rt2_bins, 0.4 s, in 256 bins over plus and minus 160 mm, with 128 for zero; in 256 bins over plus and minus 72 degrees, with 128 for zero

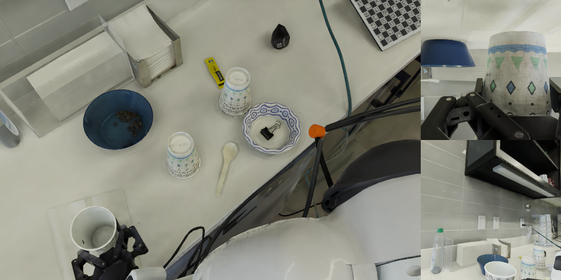R 449 299 100, 92 -13 -36, 14 99 0, 73. Camera 165 233 882, 34 -29 -89, -64 -77 0

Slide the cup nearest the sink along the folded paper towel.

0 158 117 119 128 128 126 45
